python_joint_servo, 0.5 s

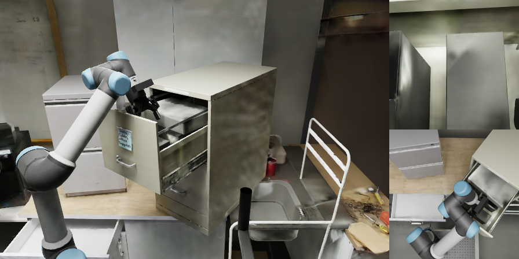R joints -228 -90 44 -56 -117 78, 291 -294 677, -22 -44 -87, -79 60 -10, 85. Camera -794 -475 1121, 92 0 -40, 0 -100 0
arm.servo_j([-3.982, -1.577, 0.774, -0.971, -2.044, 1.354])
arm.gripper.move(0.085)

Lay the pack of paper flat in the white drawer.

arm.servo_j([-3.988, -1.590, 0.814, -0.966, -2.038, 1.348])
